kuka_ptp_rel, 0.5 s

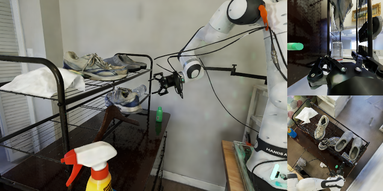R joints -22 16 -20 -124 99 116 -40, 595 -264 213, 85 40 -33, 35 3 94, 78. Camera 293 682 443, 33 -90 -28, -93 -35 5

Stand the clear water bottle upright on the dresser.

PTP_REL {A1 0.38, A2 0.35, A3 -0.58, A4 0.22, A5 -0.04, A6 -0.66, A7 0.14}
GRIP(77.2)
